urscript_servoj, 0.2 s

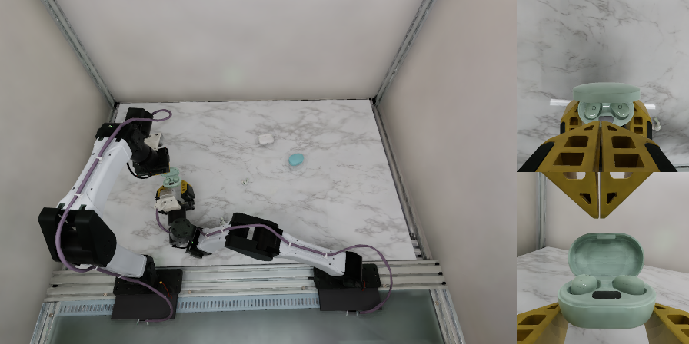R joints 77 160 106 72 66 -27, 290 241 99, 98 16 13, 14 -98 17, 57. L joints -4 87 79 -71 6 -14, 300 258 170, 17 -14 -98, 13 -98 16, 1. Camera -147 -17 938, 50 -2 -87, -3 -100 1
servoj([1.3510, 2.7875, 1.8556, 1.2533, 1.1468, -0.4771]) # right
rq_move(102) # right
servoj([-0.0758, 1.5249, 1.3739, -1.2307, 0.1075, -0.2499]) # left
rq_move(252) # left

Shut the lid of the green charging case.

rq_move(211) # right
servoj([-0.0811, 1.6107, 1.4851, -1.2719, 0.0980, -0.2672]) # left
rq_move(250) # left
